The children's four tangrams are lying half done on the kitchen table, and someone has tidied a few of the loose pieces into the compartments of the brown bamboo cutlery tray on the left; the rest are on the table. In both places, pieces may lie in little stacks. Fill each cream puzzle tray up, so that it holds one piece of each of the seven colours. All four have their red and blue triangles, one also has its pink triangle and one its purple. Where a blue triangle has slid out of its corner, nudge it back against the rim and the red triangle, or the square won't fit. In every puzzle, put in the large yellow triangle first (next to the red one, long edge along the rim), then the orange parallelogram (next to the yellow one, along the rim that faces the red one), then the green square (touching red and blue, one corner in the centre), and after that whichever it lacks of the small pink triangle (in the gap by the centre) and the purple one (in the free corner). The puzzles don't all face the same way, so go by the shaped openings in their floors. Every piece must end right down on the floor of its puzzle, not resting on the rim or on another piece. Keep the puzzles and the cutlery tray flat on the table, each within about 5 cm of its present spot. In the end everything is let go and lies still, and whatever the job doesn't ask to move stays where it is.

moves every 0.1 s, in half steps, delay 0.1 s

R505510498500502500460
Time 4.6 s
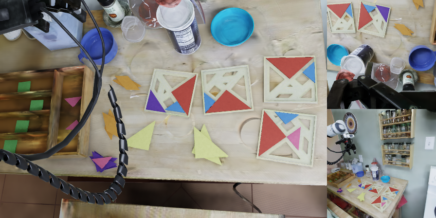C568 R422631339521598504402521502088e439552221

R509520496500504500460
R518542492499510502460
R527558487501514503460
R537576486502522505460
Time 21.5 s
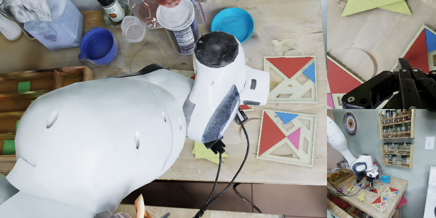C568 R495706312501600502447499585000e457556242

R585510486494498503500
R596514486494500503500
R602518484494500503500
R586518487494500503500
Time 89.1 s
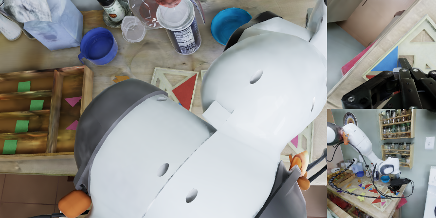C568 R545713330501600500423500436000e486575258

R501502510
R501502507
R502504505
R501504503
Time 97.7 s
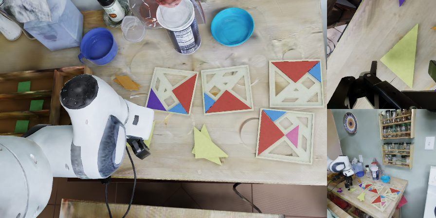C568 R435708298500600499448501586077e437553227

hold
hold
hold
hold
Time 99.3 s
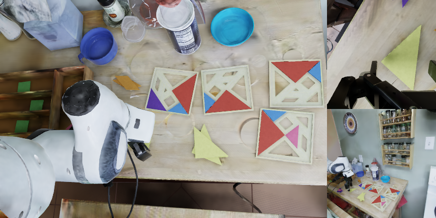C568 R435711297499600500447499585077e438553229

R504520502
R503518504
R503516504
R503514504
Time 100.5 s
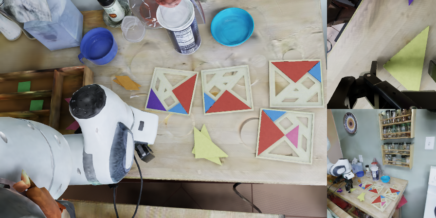C568 R435715297499600500446500584077e441554237

hold
hold
hold
hold
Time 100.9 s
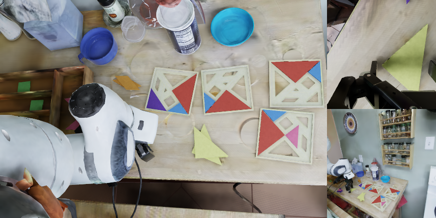C568 R435715298500600500447500585077e441554237

hold
hold
R500500500500502500488
R500500500500502500488
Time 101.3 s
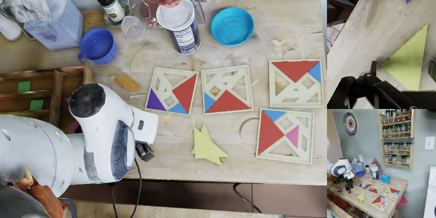C568 R435715298500600500447500585076e441555237

R500500500500500500488
hold
R500500500500500500494
hold
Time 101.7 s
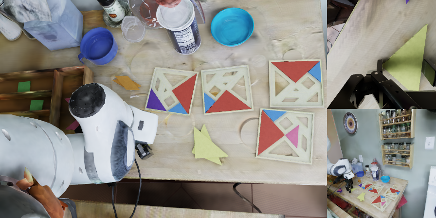C568 R435715298500600500448500585062e441555237

R500500500500500500489
R501500498500500500492
R499500497500500500492
R499500497500500500492
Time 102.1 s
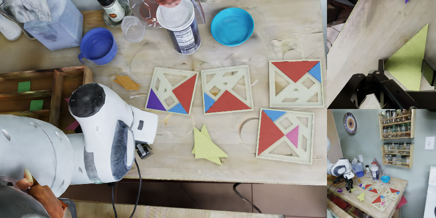C568 R435715298500600500448500585059e441554237

R499492497
R499484497
R508476502
R516466504
R539464512501490498490
R559466518501486498490
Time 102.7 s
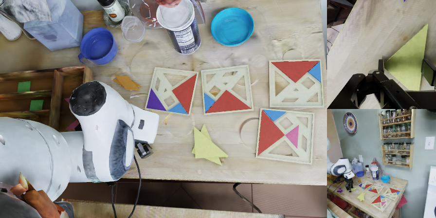C568 R436714298499600500449500586059e440554236

R580472525500480500490
R594478528498478499490
R587482524497478501490
R588486527497474501490
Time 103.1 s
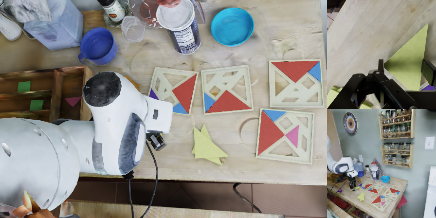C568 R446711302500600501443499582059e441554233

R588488527497470501490
R591492529497468501490
R567496520496476503490
R568498521496474503490
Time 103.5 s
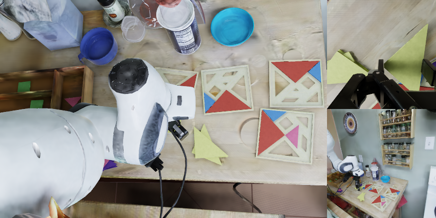C568 R459708306501600502433500575059e445554235

R573498525496470503490
R586496530497466501490
R570496522496474503490
R572498523495472502490
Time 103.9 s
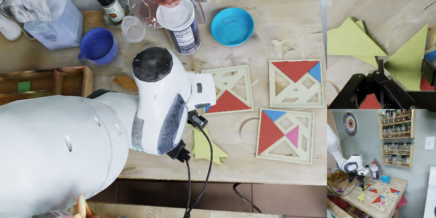C568 R469708310501600502425500566059e449554237

R575500525495468502490
R587500529497464501490
R568502521496472503490
R573504521496470503490
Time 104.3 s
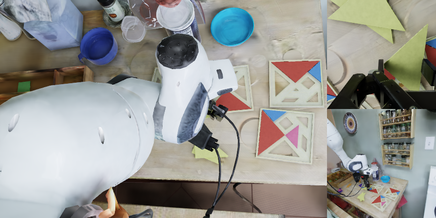C568 R480707314501600501417500556059e453556240

R576504523496466503490
R587504529497464501490
R570504522497472501490
R572506523496472503490
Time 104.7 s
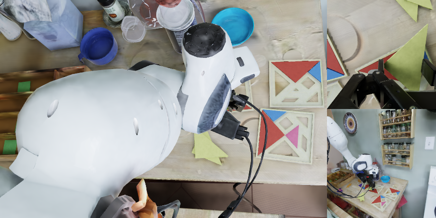C568 R491707318501600502410500544059e458557244

R575508525495468502490
R585506528495466502490
R595508531497466501490
R599508531497468501490
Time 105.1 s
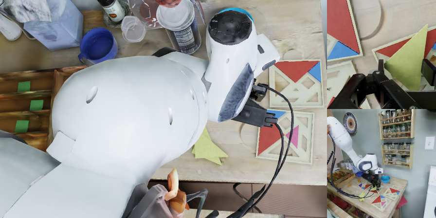C568 R501707322501600501405501532059e463560247

R584510525496472503490
R582510526496474503490
R574510526496474503490
R561508522497478501490
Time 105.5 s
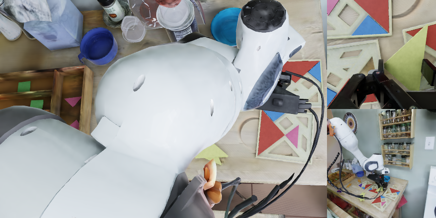C568 R513707325501600501402501522059e469562251

R556508519497482501490
R549510515496484503490
R543508512496486503490
R536508508497488501490
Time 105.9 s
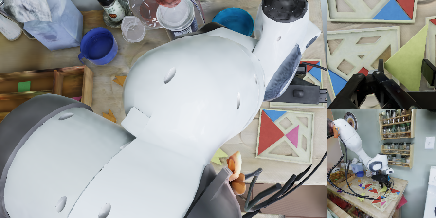C568 R522708329501600501401500515059e473565253

R531508505497488501490
R526508503496490500490
R524508502496490500490
R524508502497490501490
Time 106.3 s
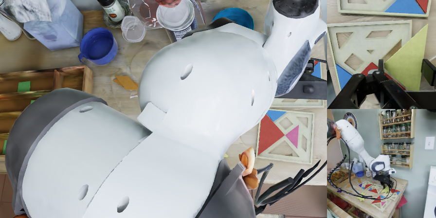C568 R525709330501600501401501512059e476567255

R520508501496490503490
R516512500496492503490
R513516498496494503490
R508514498497494501490
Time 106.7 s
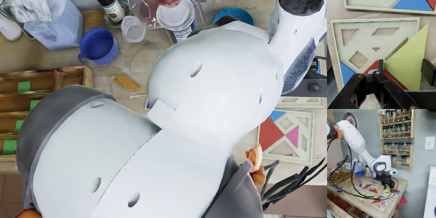C568 R528710331501600501401501511059e477568256

R507510495497494501490
R507504495497494501490
R508502498498494499490
R508502498498494499490
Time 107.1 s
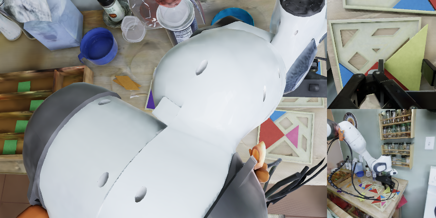C568 R528711331500600501401500511059e478569257

R507502495497494501490
R506502497497494501490
hold
hold
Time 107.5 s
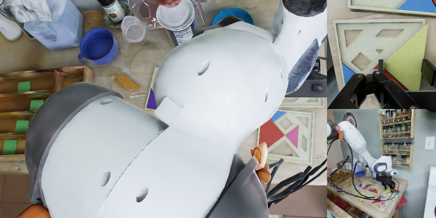C568 R529711331500600500400500509059e478569257

R496500503
R495500502
hold
hold
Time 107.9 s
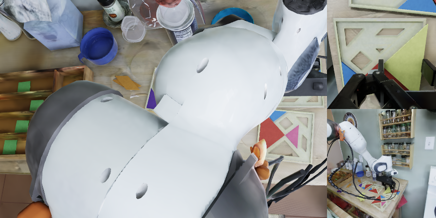C568 R529711331500600499400500508059e478570257

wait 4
R498504499
R499510497
R499514497
R501516498
R502512501
R503508504
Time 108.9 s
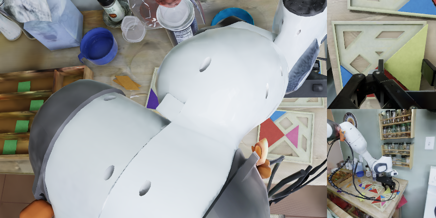C568 R529713330500600498400500508059e478570258

R502504505
R503502506
R503502506
R503502506
R502502505
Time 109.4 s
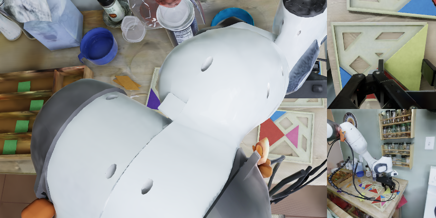C568 R529713330500600498400500508059e479570258

R501502503
hold
hold
hold
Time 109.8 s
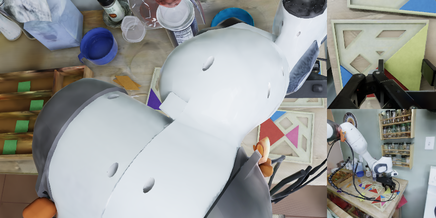C568 R529713331500600499400500508059e479571258

hold
R498502499500500500514
R500504500
R500504500
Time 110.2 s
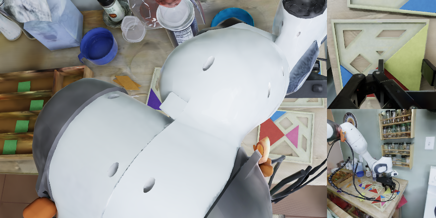C568 R529714331500600499400500508063e479571258

R500504500500500500496
R500502500500500500490
R500502500500500500493
hold
